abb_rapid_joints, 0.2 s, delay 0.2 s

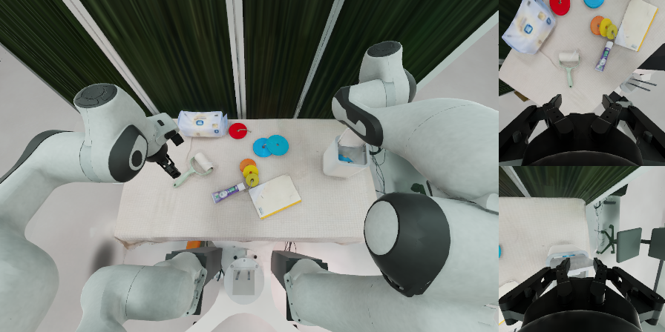R joints -7 10 -5 -113 -25 123 -37, 570 -437 257, -4 -37 -93, -8 -92 38, 50. L joints 0 -36 3 -152 1 115 2, 350 266 299, -1 -1 -100, -72 -69 1, 85. Camera 129 -9 889, 36 2 -93, 5 -100 0
T_ROB_R: MoveAbsJ [-6.5,9.8,-4.9,-113.3,-25.2,122.5,-37.2], vmax, fine, tool0;
T_ROB_R: g_MoveTo 49.9;
T_ROB_L: MoveAbsJ [-0.2,-36.2,2.7,-151.6,1.5,115.3,2.5], vmax, fine, tool0;
T_ROB_L: g_MoveTo 84.8;

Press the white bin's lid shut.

T_ROB_R: MoveAbsJ [-7.0,-0.7,-5.6,-128.5,-28.1,127.4,-34.9], vmax, fine, tool0;
T_ROB_R: g_MoveTo 50.3;
T_ROB_L: g_MoveTo 85.0;
